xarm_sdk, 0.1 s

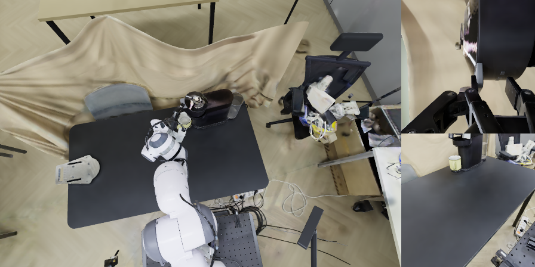R 787 -36 315, 80 -57 -21, -6 27 -96, 40. Camera 312 -68 1258, 31 -5 -95, -15 -99 0
arm.set_servo_cartesian([787.3, -35.8, 315.1, -102.5, 10.3, -127.7])
arm.set_gripper_position(386)

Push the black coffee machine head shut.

arm.set_servo_cartesian([784.2, -36.7, 291.6, -94.7, 4.7, -126.1])
